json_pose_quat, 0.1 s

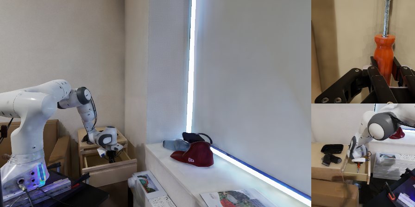R 620 88 -176, 0 -2 -100, 58 81 -2, 28. Camera -378 -812 530, 88 46 -13, 47 -88 3
{"arm": {"position": [0.620, 0.088, -0.176], "rotation": [0.004, 0.305, 0.952, -0.010], "gripper": 0.028}}

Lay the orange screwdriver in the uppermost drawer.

{"arm": {"position": [0.619, 0.092, -0.179], "rotation": [-0.002, 0.310, 0.951, 0.001], "gripper": 0.046}}
